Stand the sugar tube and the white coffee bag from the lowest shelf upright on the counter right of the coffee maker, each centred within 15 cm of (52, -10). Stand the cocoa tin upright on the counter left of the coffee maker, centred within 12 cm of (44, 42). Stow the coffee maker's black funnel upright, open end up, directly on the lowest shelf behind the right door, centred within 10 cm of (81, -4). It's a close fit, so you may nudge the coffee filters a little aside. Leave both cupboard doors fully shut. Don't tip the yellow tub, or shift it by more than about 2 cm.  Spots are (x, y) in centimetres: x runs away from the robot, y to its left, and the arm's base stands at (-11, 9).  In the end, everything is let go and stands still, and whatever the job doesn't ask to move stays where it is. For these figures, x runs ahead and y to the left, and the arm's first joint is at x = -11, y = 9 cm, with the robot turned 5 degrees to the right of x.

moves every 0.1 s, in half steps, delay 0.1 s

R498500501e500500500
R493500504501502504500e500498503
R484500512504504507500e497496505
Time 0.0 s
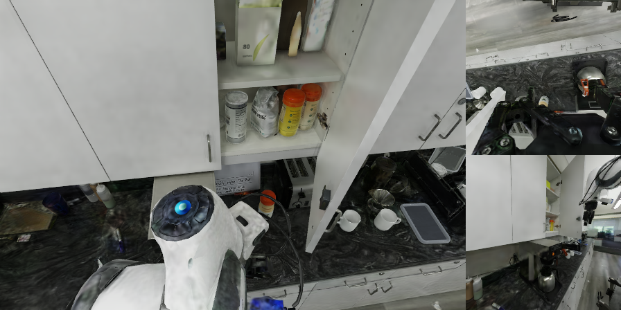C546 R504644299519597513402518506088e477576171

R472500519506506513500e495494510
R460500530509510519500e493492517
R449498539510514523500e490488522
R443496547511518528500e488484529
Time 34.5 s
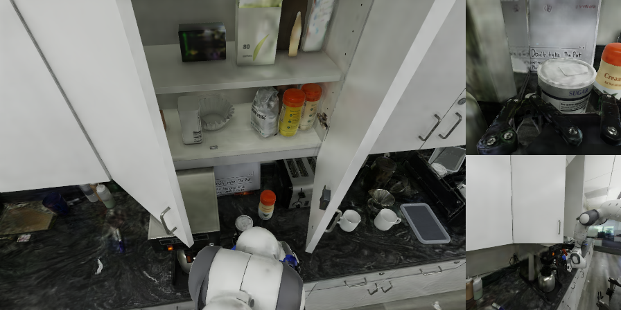C546 R513756389476523594597501525068e507630290

R495516494
R495516494
R495516494
R496516493
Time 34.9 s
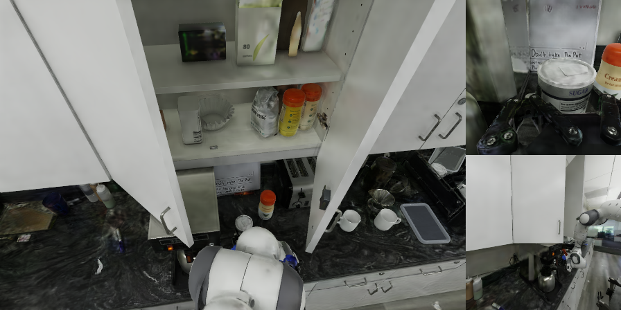C546 R513756389476523594597500525068e507630290

R496516493
R496516493
R496516493496498498519
R496516493496498498519
R498516494496500498519
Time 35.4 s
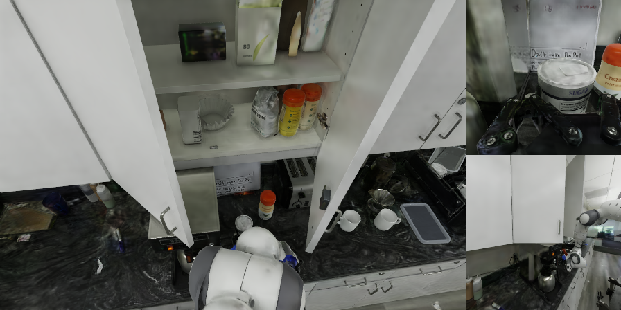C546 R513757389476523594597500525072e507630290

R496508495500500500512
R498496501
R502486506
R505482509
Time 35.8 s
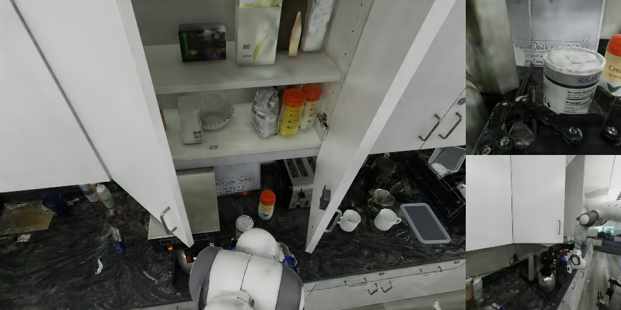C546 R512760388475526593597500526087e507631291

R505484506
R504486502
R502490499
R503490497
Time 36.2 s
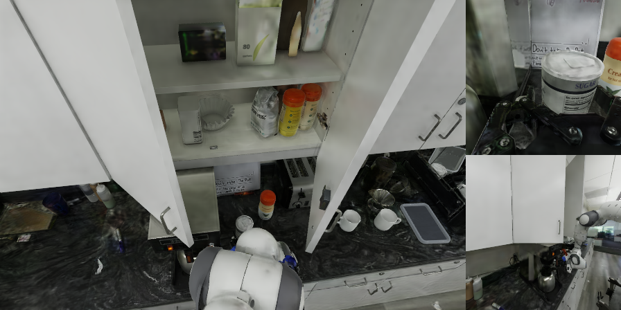C546 R512759389475525594597499526087e507631291

R502492496
R504462480
R502430463
R504392441497502503500
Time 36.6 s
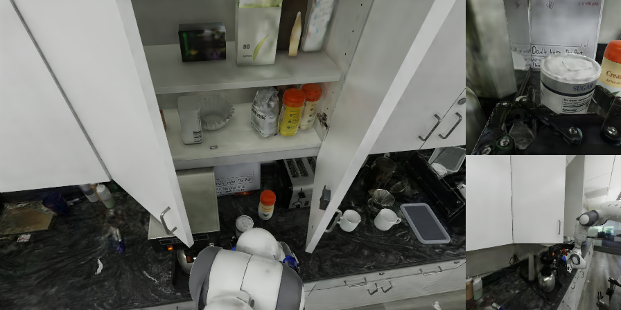C546 R512757389475523594597499526087e507629290

R505364424
R502350411503508503492
R497346405507512505492
R494344405515518505495
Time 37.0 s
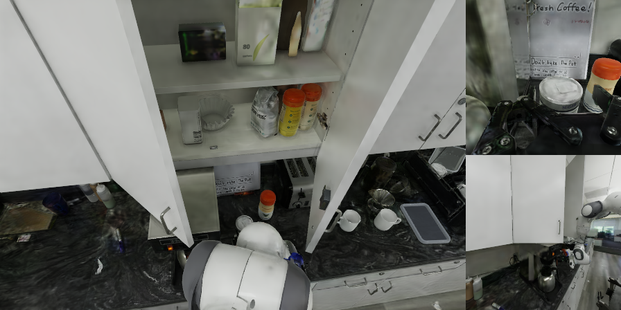C546 R514741382478522595597500523082e506614285

R496342410522522504500
R503336428525524502500e509380407
R507330444526522499500e507384401
R512322468521520497500
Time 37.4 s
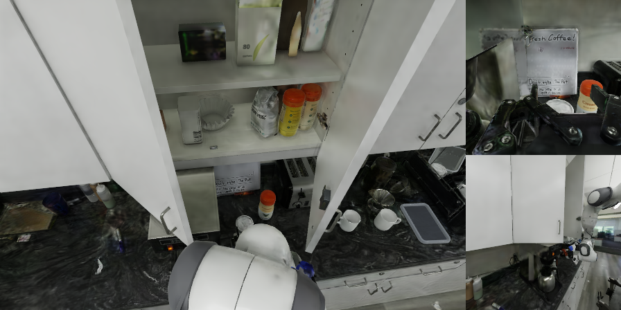C546 R514719372487511598599501513080e505597276

R515318484517516496500
R514318501513512494500
R512322511509510495500
R513330521500508497500
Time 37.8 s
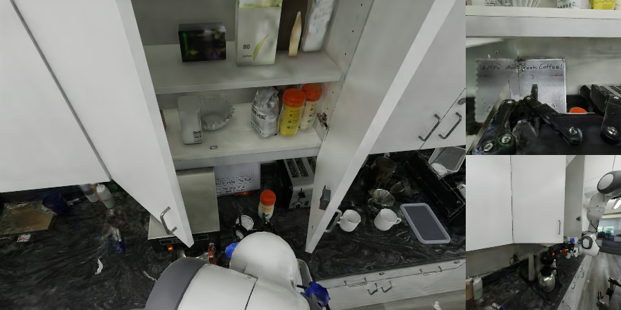C546 R517693372495500600600499505080e502583262

R514334528494506500500
R513336534490504501500
R513338539489502502500
R511338543487502501500
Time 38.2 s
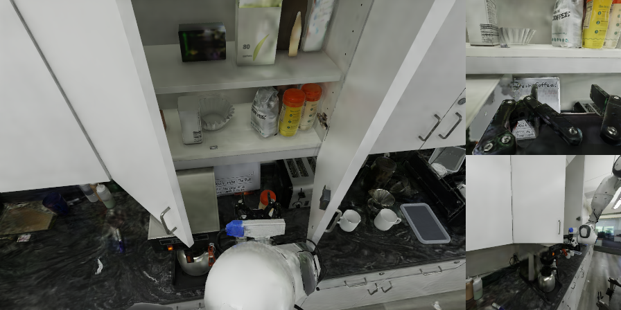C546 R520669376498500600600497502080e495572247

R510342547486500502500
R508346552484500500500
R510348555483500502500
R518366566484500500500
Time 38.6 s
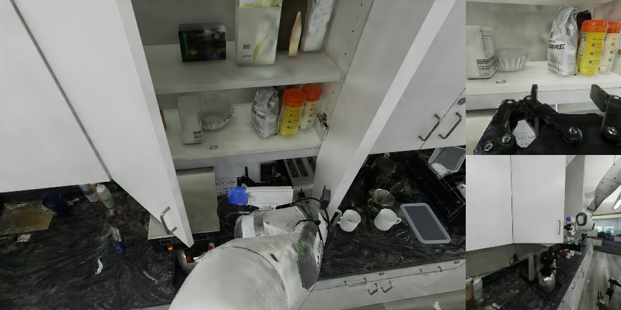C546 R522644382499504600600499501080e490567236

R523382578486500502500
R529422591490502501500
R533454601494504500500
R535484610497504500500
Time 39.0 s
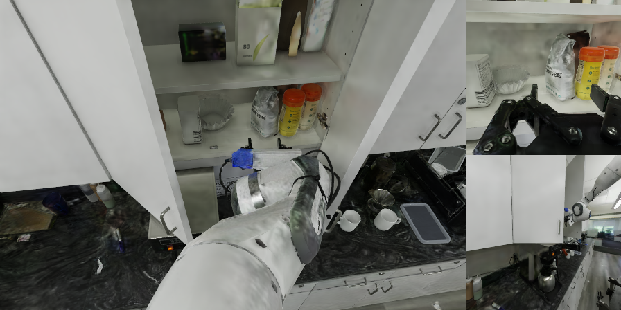C546 R524624391499506600600500501080e488566234

R534502619500504500500
R534508621
R532506616500506500500
R528504595
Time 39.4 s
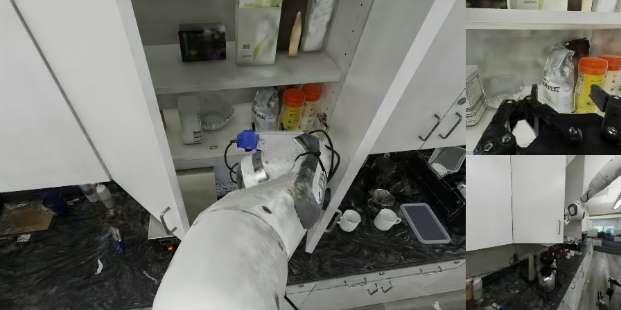C546 R527621405500503600600500500080e492570244

R521504582
R519506571
R517504562
R517506556497504500500
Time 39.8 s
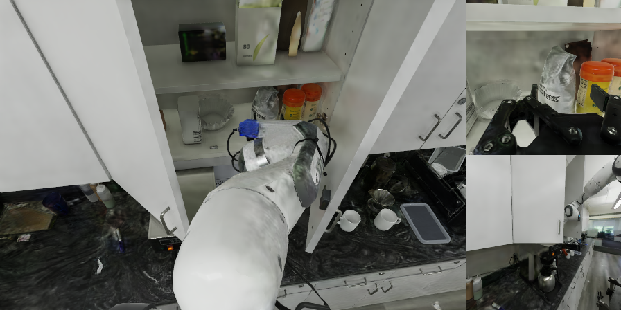C546 R528620413500502600600501500080e494573251

R515508551e523530541
R515508545
R517508541497506500500
R522506531496506498500
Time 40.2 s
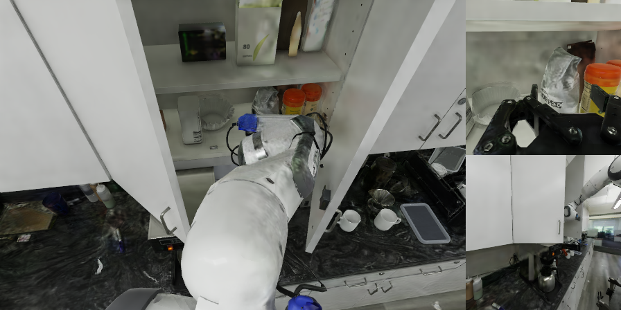C546 R527620418500502600600501500080e495576255

R521510527495506497500
R515514524493504495500
R516516521493504495500
R516514518493504495500
